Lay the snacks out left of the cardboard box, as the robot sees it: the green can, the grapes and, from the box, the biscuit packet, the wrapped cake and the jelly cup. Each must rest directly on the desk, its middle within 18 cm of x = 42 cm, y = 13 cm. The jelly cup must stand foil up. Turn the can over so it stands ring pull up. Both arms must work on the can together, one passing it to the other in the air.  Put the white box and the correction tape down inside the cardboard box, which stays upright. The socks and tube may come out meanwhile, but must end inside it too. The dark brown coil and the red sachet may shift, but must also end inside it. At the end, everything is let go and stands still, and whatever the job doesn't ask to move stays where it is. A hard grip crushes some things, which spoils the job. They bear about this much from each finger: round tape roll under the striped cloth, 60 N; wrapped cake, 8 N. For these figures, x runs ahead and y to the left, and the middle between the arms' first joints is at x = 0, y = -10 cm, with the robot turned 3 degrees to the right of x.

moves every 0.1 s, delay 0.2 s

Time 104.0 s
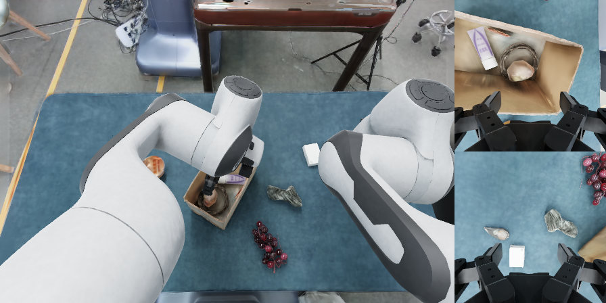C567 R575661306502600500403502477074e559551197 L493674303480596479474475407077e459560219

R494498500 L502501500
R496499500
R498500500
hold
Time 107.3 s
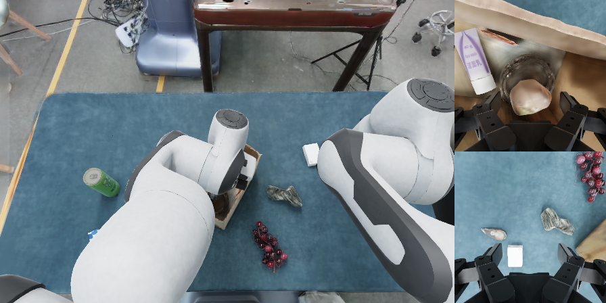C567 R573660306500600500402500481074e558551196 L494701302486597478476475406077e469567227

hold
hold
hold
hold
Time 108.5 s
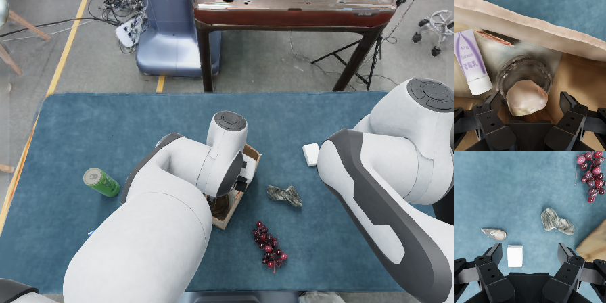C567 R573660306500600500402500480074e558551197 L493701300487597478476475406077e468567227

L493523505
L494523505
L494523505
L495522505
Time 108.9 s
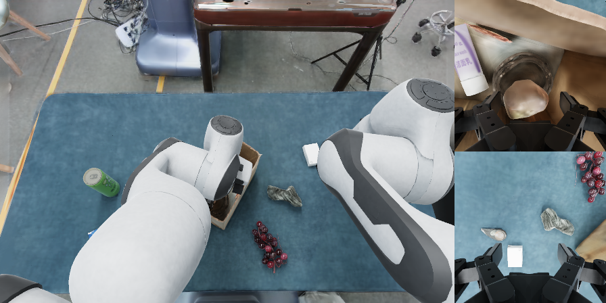C567 R573660306500600500402500480074e558551197 L491705300487597478476476406077e468568228

L497517505
L499513506
L500510505
L501509505
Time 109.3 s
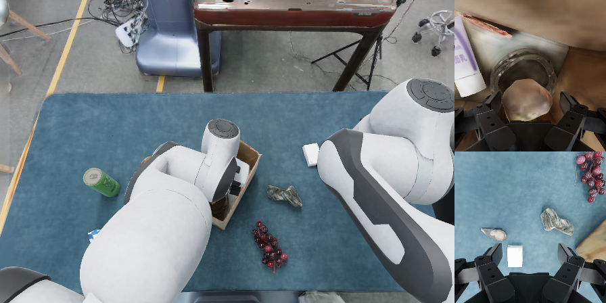C567 R573660306500600500402500480074e558551197 L490708300487597478476476406077e469569229

L501509505
L501509505
L500509505500500501482
L500507505500500501482
L501504505500500501483
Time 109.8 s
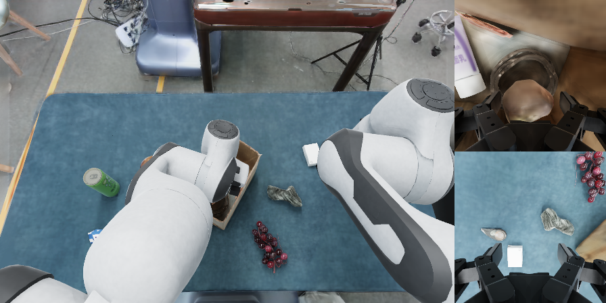C567 R573660306500600500402500480074e558551197 L490710300487597478476476406076e470569229

L502501505
L501502503
L501501502
L500501501
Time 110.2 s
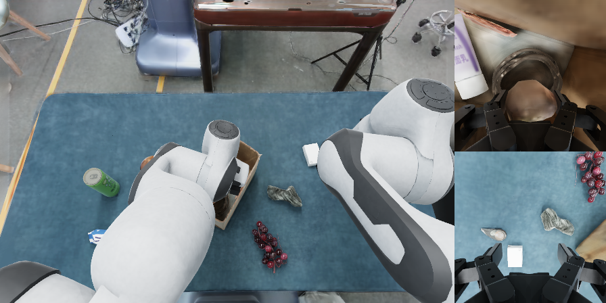C567 R573660306500600500402500480074e558551197 L490710301487597478476476406059e470570230

hold
hold
hold
hold
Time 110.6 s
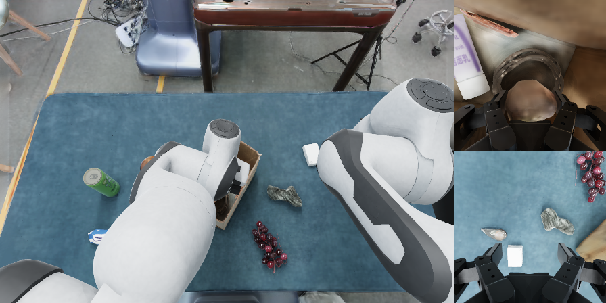C567 R573660306500600500402500480074e558551197 L490710301486597478476475406059e471571230

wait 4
L503494499
L505488499
L508482499
L510476499
L510469499
L509463498
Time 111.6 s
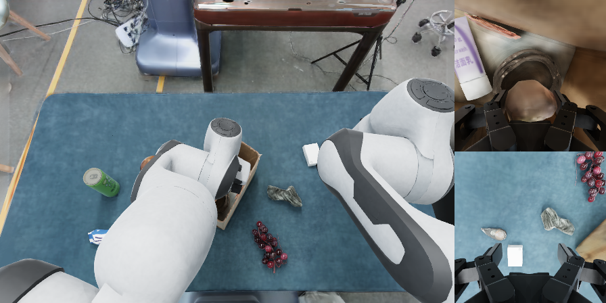C567 R573660306500600500402500480074e558551197 L491710302486597478476475406059e471571231

L508451499
L506440499
L504431501
L502427501
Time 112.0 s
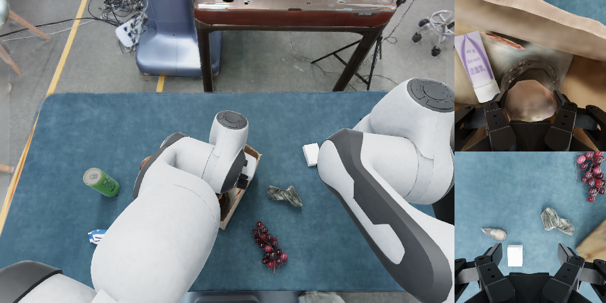C567 R573660306500600500402500480074e558551197 L495704304487597477476475406059e470570230

L498443499
L494460496
L491476493502499503500
L489485492501499503500
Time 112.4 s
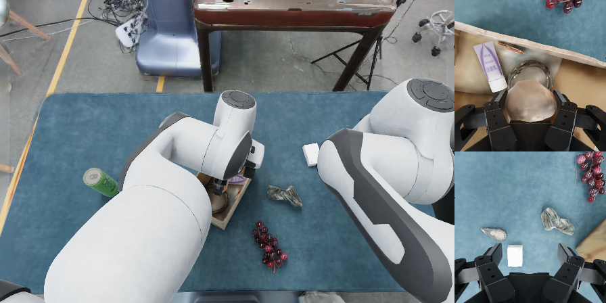C567 R573660306500600500402500480074e558551197 L499689306489597477475475406059e466566227

L489487492501499503500
L489487492501500503500
L491487492
L494488492
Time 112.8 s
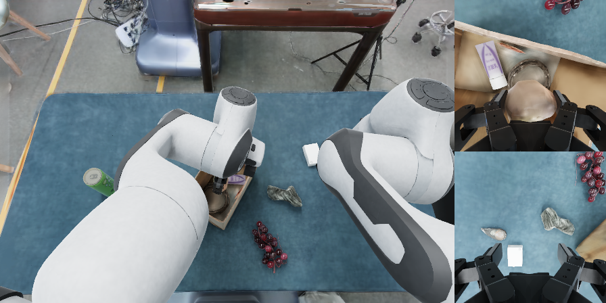C567 R573660306500600500402500480074e558551197 L498688306488597477476475406059e465565226

L497491493
L498495495
L499499498
hold
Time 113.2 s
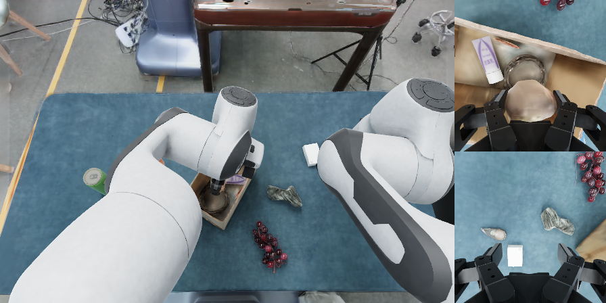C567 R573660306500600500402500480074e558551197 L497685304486597478476475406059e463563224

L501503503
L501503504
L502503504
L502503504
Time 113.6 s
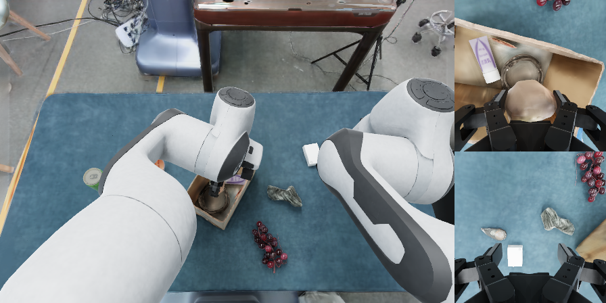C567 R573660306500600500402500480074e558551197 L496684303487597478476475406059e462562223

L502503504
L502503504
L502503504
L501503504
L501502503
L501502503
L501501502
L501500502
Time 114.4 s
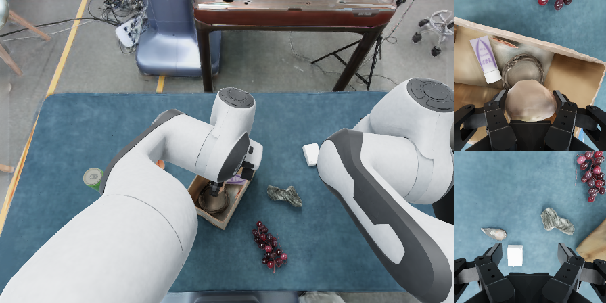C567 R573660306500600500402500480074e558551197 L496685304487597478476475406059e462562223

hold
hold
hold
hold
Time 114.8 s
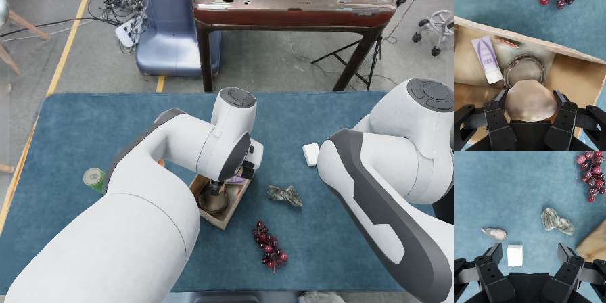C567 R573660306500600500402500480074e559551197 L496685304486597478476476406059e463563223

hold
R502511511 L501482500
R504523522 L502465502
R507541539 L501444503
R510556552499501500500 L499428502
R513566562 L473438496501502499500
R515571567 L448455489501505499500
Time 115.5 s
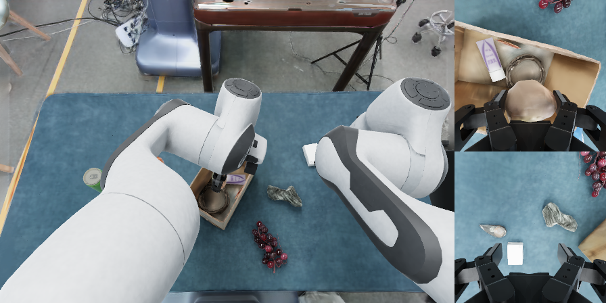C567 R573666311499600501402499480074e560553204 L498678306485596478475475406059e461562223

R516569567499502498500 L423476481500508499500
R515564565500503498500 L409491473498511498500
R512550555500503497500 L404498467497512497500
R509538547501502497500 L406499466498513496500
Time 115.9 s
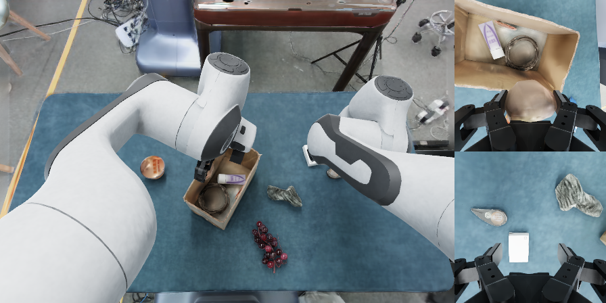C567 R577686328498600500402497480074e566561227 L485664308482596481471476407059e453557218

R505520532501502497500 L410503466500514495500
R502506520501502497500 L414507467501514494500
R501496510501502497500 L430531469501513494500
R500492505501501496500 L445553472501511494500
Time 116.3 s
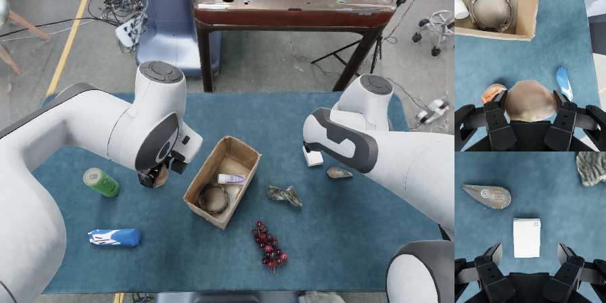C567 R579700340497600499402497481074e570571242 L455665303478595480461473412059e440553211

R500492502501501496500 L461572475500509496500
R500493501501501497500 L471583479500508497500
R499494500 L478579484499506499500
R500494499 L482572490499505500500
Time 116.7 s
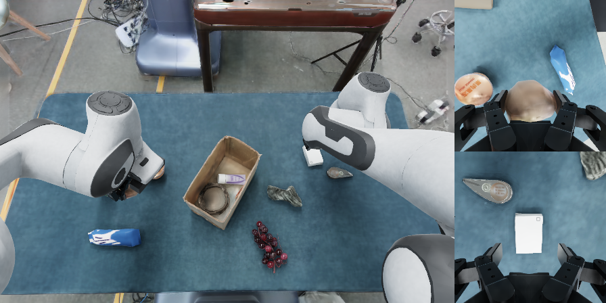C567 R580700342498600499402498482074e570573244 L436678298481597483452476415059e434553209

R501495498 L489562493498503500500
R501496498 L494555496
R501497497 L499543497
R500499496 L501534497
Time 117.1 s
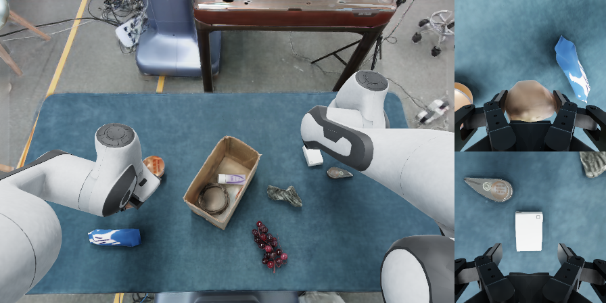C567 R579699342500600500402500482074e569572243 L430698295479596484449475418059e441556219

R499501496 L502525497
R499501496 L503519498500499497500
R499501497 L503512499500499497500
L502507500500499497500
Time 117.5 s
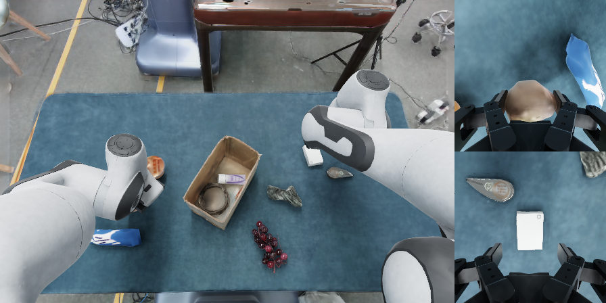C567 R580698342500600500402500482074e569572243 L430708294478596483448474419059e447560227

L502504500500500497500
L502503500500500497500
L503503500500499497500
L503503499500499497500
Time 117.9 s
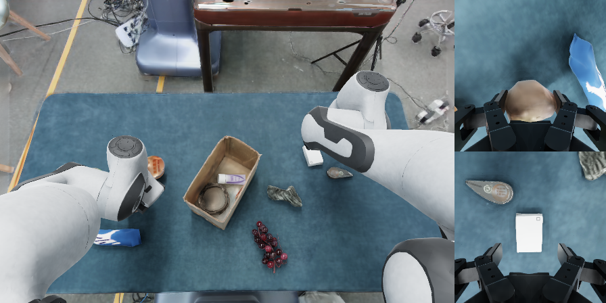C567 R580698341500600500402500482074e569572243 L430710294478596483448474419059e448561228

L502503499500499498518
L501503499500500499518
L500502499500500499517
L500501499500500500505
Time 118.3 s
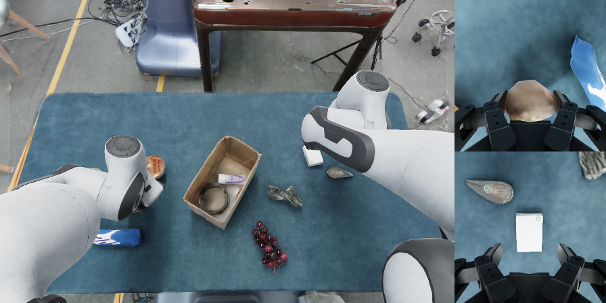C567 R580698342500600500402500482074e569572243 L430710294480596483448475418066e448561229

hold
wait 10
R500513500 L504485502
R500526501 L507470504
R501538501 L508451505501498500500
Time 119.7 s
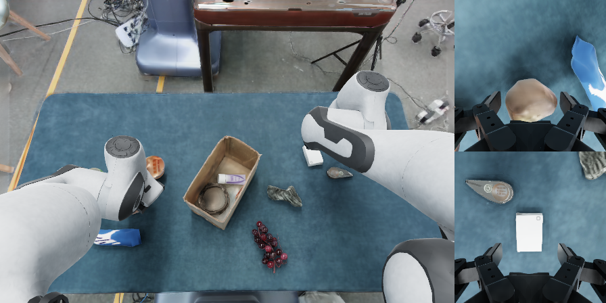C567 R580698342500600500402500482074e569572243 L430711294480597483448475418077e448561229

R501546503 L508434504502496499500
R502548504 L498421492505487497500
R503547505 L488414478507479496500
R504540506 L478413465509472494500
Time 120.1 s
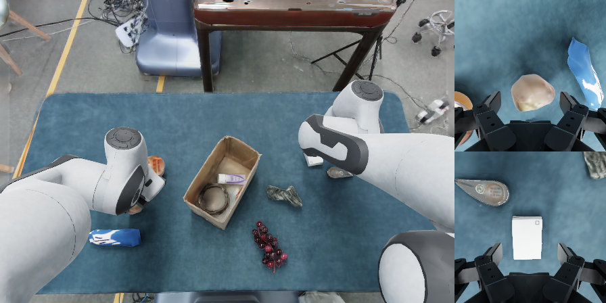C567 R579706341499600501402499482074e570574245 L432701296480596483450475417077e444558222

R505533507 L474414455511468493500
R505522509 L473417449512467492500
R505513510 L473418448513467492500
R505507511 L476422451513469493500
